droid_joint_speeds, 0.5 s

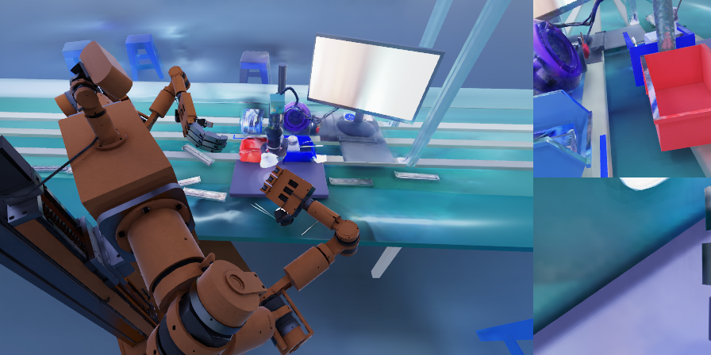R joints 128 -90 -89 -61 85 100 -115, 432 -97 28, 42 -13 -90, -65 -74 -19, 65, tips -132 -48 136, -166 -120 131, -144 -150 130, -120 -176 117. L joints -100 -53 -119 89 -113 -135 -33, 405 428 102, 93 2 -37, 14 -94 31, 121, tips -131 38 143, -217 178 106, -191 209 105, -161 233 94. Camera 9 -557 845, 40 56 -72, 82 -58 0

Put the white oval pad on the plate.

[-0.02, 0.00, 0.00, 0.10, -0.01, -0.02, -0.12, 0.54, 0.000, 0.000, 0.000, 0.027, 0.021, 0.000, 0.026, 0.022, 0.000, 0.023, 0.020, 0.001, 0.00, 0.00, 0.00, 0.00, 0.00, 0.00, 0.00, 0.00, 0.000, 0.000, 0.000, 0.000, 0.000, 0.000, 0.000, 0.000, 0.000, 0.000, 0.000, 0.000]
